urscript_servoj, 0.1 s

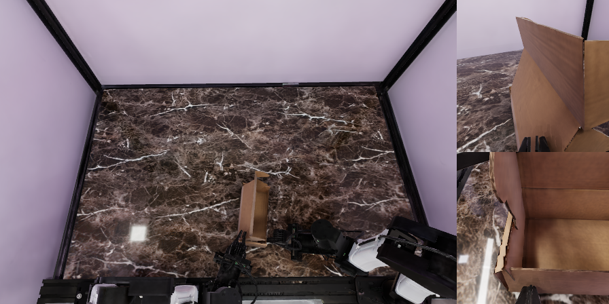R joints 60 108 17 62 -23 -13, 146 -67 24, 13 88 -45, 99 -15 -1, 3. L joints -91 118 38 66 -69 -11, 152 24 103, 93 -36 -10, -36 -93 -3, 3. Camera 40 58 908, 42 0 -91, -1 -100 -1
servoj([1.0392, 1.8914, 0.2959, 1.0786, -0.4081, -0.2227]) # right
rq_move(248) # right
servoj([-1.5891, 2.0665, 0.6597, 1.1605, -1.2094, -0.1920]) # left
rq_move(247) # left

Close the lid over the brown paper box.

rq_move(250) # right
servoj([-1.5843, 2.0524, 0.6600, 1.1191, -1.1985, -0.2282]) # left
